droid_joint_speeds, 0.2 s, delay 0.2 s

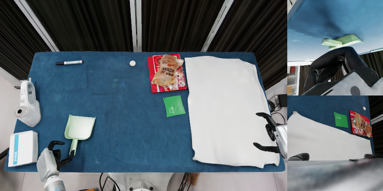R joints 5 -59 1 -90 -93 86 13, 329 -402 203, 39 63 -68, 85 4 53, 100, tips -30 73 137, -36 156 139, -42 82 97, -58 80 89, -63 82 58. L joints 6 -107 -10 -116 59 102 31, 276 299 75, 67 -44 -59, 62 78 12, 42, tips 8 89 125, 23 123 146, 29 81 92, 42 78 76, 60 72 74. Camera 190 -3 854, 38 0 -93, 1 -100 0

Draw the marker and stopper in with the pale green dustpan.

[0.00, 0.00, 0.00, 0.00, 0.00, 0.00, 0.00, 0.00, 0.000, 0.000, 0.000, 0.000, 0.000, 0.000, 0.000, 0.000, 0.000, 0.000, 0.000, 0.000, 0.000, 0.000, 0.000, 0.08, -0.06, 0.00, 0.06, -0.02, -0.06, -0.17, 0.50, 0.000, 0.000, 0.000, 0.000, 0.000, 0.000, 0.000, 0.000, 0.000, 0.000, 0.000, 0.000, 0.000, 0.000, 0.000]
